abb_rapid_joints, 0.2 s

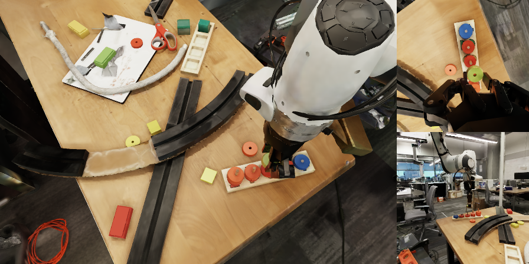R joints 15 18 3 -124 -1 143 62, 540 180 96, 0 3 -100, 68 73 2, 35. Camera 781 219 606, -31 -33 -89, -71 70 -1
MoveAbsJ [14.8,18.2,3.3,-123.9,-1.3,142.8,61.9], vmax, fine, tool0;
g_MoveTo 35.4;

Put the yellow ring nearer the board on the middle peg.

MoveAbsJ [15.3,18.2,3.7,-125.0,-3.6,143.4,56.9], vmax, fine, tool0;
g_MoveTo 0.0;
